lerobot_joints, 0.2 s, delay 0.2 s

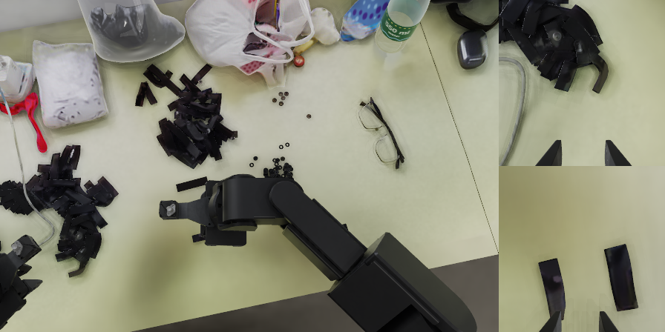R joints -45 14 48 -65 -42 46 74, 486 -35 36, 6 32 -94, 98 -19 -1, 23. L joints 56 -55 -73 89 65 -27 -55, 448 257 96, 19 -32 -93, -87 -49 -1, 26. Camera 328 -66 926, 26 -6 -96, -21 -98 0
{"right_j1.pos": -45.4, "right_j2.pos": 13.9, "right_j3.pos": 48.4, "right_j4.pos": -65.4, "right_j5.pos": -42.3, "right_j6.pos": 45.6, "right_j7.pos": 73.6, "right_grip.pos": 23, "left_j1.pos": 56.3, "left_j2.pos": -55.4, "left_j3.pos": -73.1, "left_j4.pos": 88.5, "left_j5.pos": 65.1, "left_j6.pos": -27.1, "left_j7.pos": -54.9, "left_grip.pos": 26}

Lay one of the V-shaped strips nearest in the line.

{"right_j1.pos": -46.7, "right_j2.pos": 13.1, "right_j3.pos": 47.0, "right_j4.pos": -64.4, "right_j5.pos": -42.4, "right_j6.pos": 22.0, "right_j7.pos": 78.7, "right_grip.pos": 21, "left_j1.pos": 56.3, "left_j2.pos": -55.4, "left_j3.pos": -73.1, "left_j4.pos": 88.5, "left_j5.pos": 65.1, "left_j6.pos": -27.1, "left_j7.pos": -54.9, "left_grip.pos": 26}
